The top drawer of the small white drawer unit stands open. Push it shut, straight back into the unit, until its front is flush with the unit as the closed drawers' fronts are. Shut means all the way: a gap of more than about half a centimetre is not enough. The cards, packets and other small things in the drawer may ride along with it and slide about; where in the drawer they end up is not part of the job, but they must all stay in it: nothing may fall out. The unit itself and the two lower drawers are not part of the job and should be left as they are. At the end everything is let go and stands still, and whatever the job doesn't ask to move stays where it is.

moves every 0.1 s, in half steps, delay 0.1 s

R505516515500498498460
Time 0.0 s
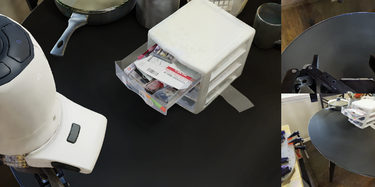C555 R466643316493598517448482584089e359556265

R507530530501498496460
R513550550501496494460
R517562566502496492460
R519568575500494490460
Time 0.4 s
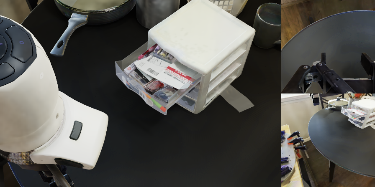C555 R468649322496598517446483582051e362555267

R521570577500496490460
R520570579501496488460
R521568577503496488464
R523568577503494488474
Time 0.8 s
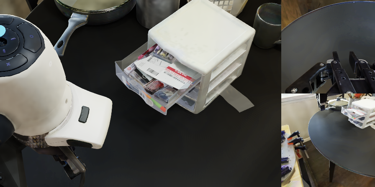C555 R470658331501599517442486581016e369552270

R524566578503494488483
R526566578501494488494
R528564579501494486500
R532564580501494486500
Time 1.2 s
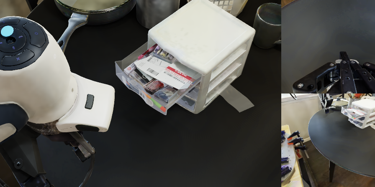C555 R474667342507598518438490578000e378549276

R534562580501494486500
R536562581501494488500
R540558582501494488500
R548552584501494488500
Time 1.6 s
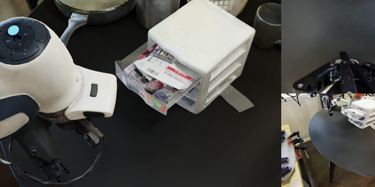C555 R477676352513597519435494575000e389547286

R556550585501494488500
R561544587501494488500
R565542588500494490500
R572534587500494490500
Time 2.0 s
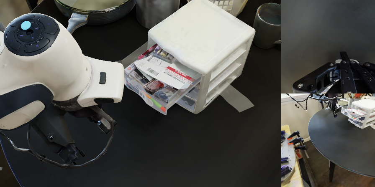C555 R484683365519596520433498574000e400548299

R576526586500492490500
R579518583502494492500
R580512579501496494500
R577506574
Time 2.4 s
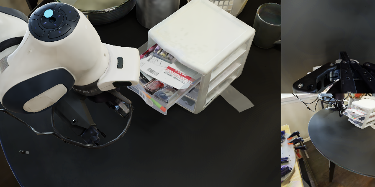C555 R492685374521595521432499573000e407551308

R573504571
R570504568
R564506567
R566504569
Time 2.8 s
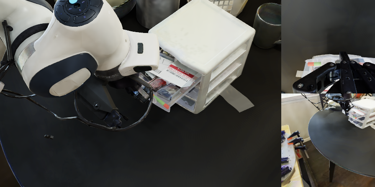C555 R502685382524595521431501573000e413555315

R566504569
R566502569
R564502569
R549502553
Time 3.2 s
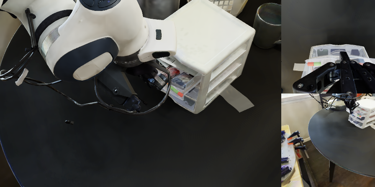C555 R510685390524595521431501572000e418559320

R544502548
R539502544
R530502536
R529498534
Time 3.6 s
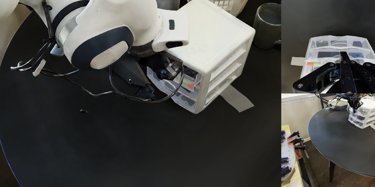C555 R515685396524595521430501572000e421562324

R527498531
R526496529
R521496524
R520494521
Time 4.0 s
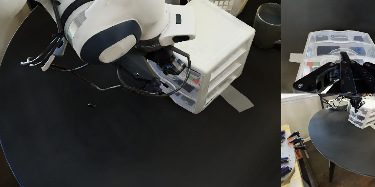C555 R518686398523595521430501571000e422564326

R522492522
R525488525
R530486530
R530486530
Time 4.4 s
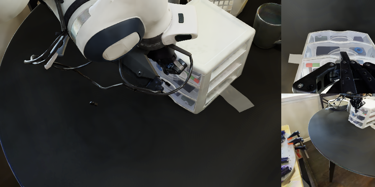C555 R518686398521596520430501571000e423565327

R530484530
R530484530
R530482530
R530482530
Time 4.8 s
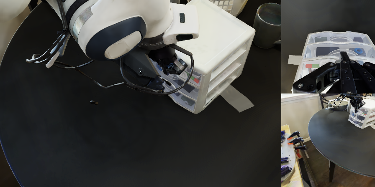C555 R518686399521596520430501571000e423564326

R530482530
R530482530
R530482530
R530482530
R517480516
R501480502
R482472481
R462464462
R452462453
R436448439502500499540
R428436431502500500540
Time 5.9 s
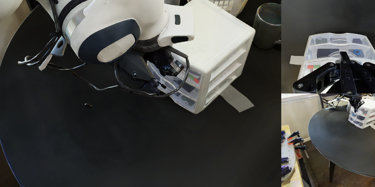C555 R514684395522595521431500572003e420561323

R432426434500500498540
R437420437500500498540
R446428450500500500540
R454440460500500502540
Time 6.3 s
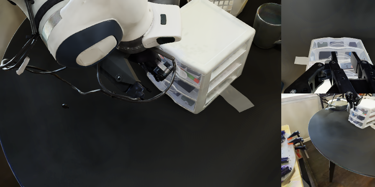C555 R508674388523595522431500572041e413555315

R466460471498500501540
R474478479498500501539
R481490485496500501530
R484496488495500503521
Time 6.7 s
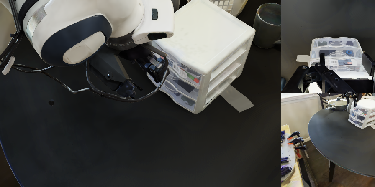C555 R505670386523595523430499572078e409552310

R486496488496500501511
R488494489
R490492489
R492492492
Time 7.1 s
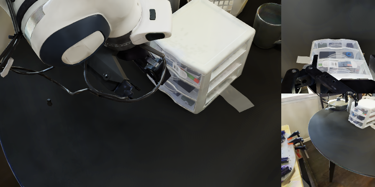C555 R504670385523595521430500572090e408552309

R495494495
R499498498
R500500500
hold
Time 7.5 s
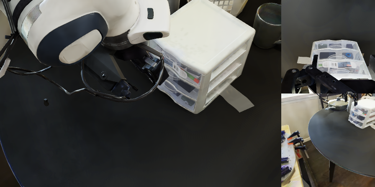C555 R503669384522595521430500572090e407551308

hold
hold
hold
hold
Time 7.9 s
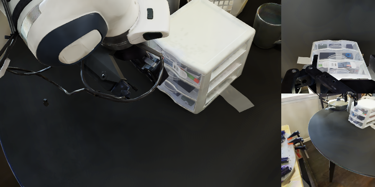C555 R503669384522595521430500572090e407551308

hold
hold
hold
hold
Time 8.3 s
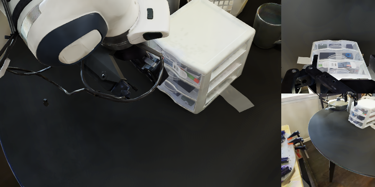C555 R503669384522595521430500572090e407551308

hold
hold
hold
hold
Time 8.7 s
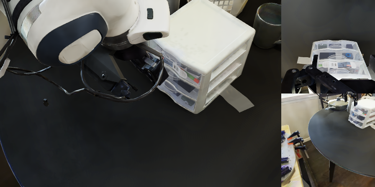C555 R503669384522595521430500572090e407551308

hold
hold
hold
hold
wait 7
done
